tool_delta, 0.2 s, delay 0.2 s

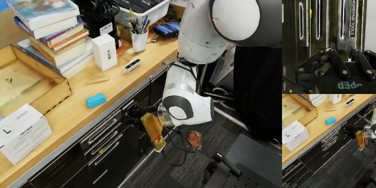R -59 709 529, -82 51 25, -41 -84 36, 27. Camera 935, 0 73 69, 100 0 0

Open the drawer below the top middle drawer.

R586417560496515498499
